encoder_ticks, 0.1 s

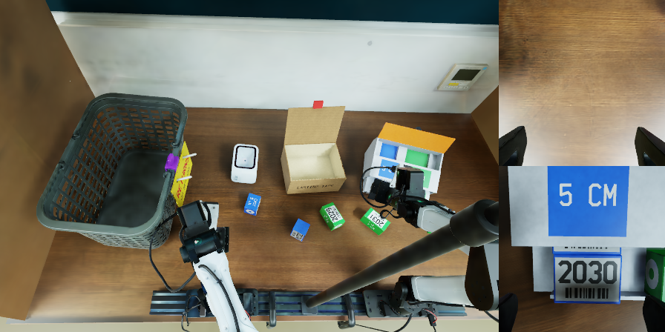R joints 0 79 31 -2 10 14, 339 -279 87, 65 -18 -74, -26 -96 0, 87. L joints 24 41 29 -54 9 22, 166 294 104, 42 1 -91, 2 -100 0, 75. Camera -119 211 940, 54 -3 -84, 0 -100 4
2045,2949,2405,2028,2167,2205,87,2318,2515,2373,1436,2151,2299,75

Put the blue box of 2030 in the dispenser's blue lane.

2021,3019,2419,2076,2156,2191,87,2318,2515,2373,1436,2151,2299,76
